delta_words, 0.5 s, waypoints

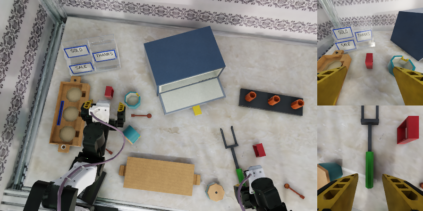R 302 899 -58, -7 92 39, 98 -1 20, 48. L -189 868 222, 4 37 93, 99 7 -7, 93. Camera 946, 0 97 24, 100 0 0

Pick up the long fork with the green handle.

R left 6 up 15 away 26 tipaway 7 tipleft 2 open 1 L right 0
